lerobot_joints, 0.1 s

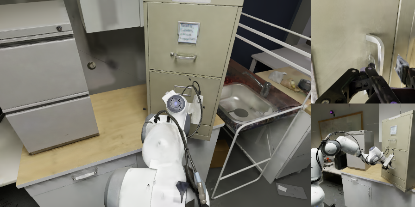R joints -9 14 -20 -112 1 169 -86, 673 -358 221, 59 -36 -72, -62 37 -69, 39. Camera -53 4 929, 75 -23 -63, -30 -95 -1
{"j1.pos": -8.9, "j2.pos": 14.0, "j3.pos": -19.7, "j4.pos": -112.1, "j5.pos": 0.6, "j6.pos": 169.3, "j7.pos": -86.4, "grip.pos": 44}

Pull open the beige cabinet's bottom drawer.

{"j1.pos": -9.9, "j2.pos": 16.3, "j3.pos": -18.5, "j4.pos": -109.5, "j5.pos": 2.3, "j6.pos": 169.0, "j7.pos": -87.2, "grip.pos": 0}
